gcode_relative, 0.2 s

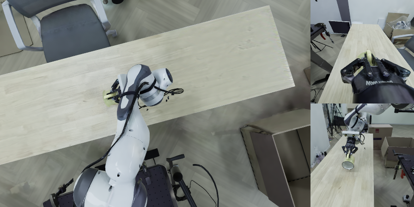R 588 -209 147, 5 88 -47, 100 -5 1, 17. Camera 441 -403 1097, 4 -2 -100, -30 -95 0

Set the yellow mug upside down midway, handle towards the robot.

G91 G1 X0.3 Y22.9 Z0.2 A-8.1 B-0.3 C9.5 S0.0
